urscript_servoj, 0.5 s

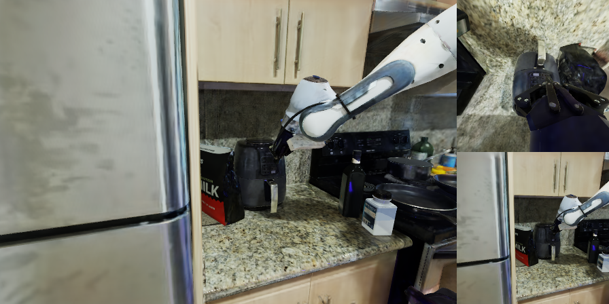R joints 6 -9 8 -132 -16 153 26, 592 139 229, 50 -1 -86, 2 100 0, 0. Camera -61 614 439, 91 -36 -22, -37 -93 0
servoj([0.1108, -0.1507, 0.1416, -2.3048, -0.2763, 2.6663, 0.4610])
rq_move(255)

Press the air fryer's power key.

servoj([0.0834, 0.0008, 0.1539, -2.2965, -0.4576, 2.8099, 0.6432])
